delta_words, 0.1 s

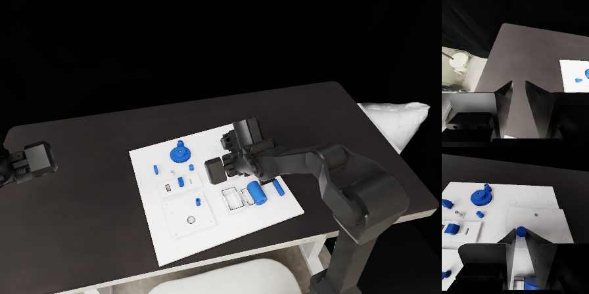R 31 650 566, -29 71 64, 91 0 41, 13. L -428 507 404, -25 81 53, 90 -1 44, 22. Camera 708, 0 72 69, 100 0 0

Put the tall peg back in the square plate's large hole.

R down 5 tipaway 0 close 7 L right 0 tipaway 0 open 1
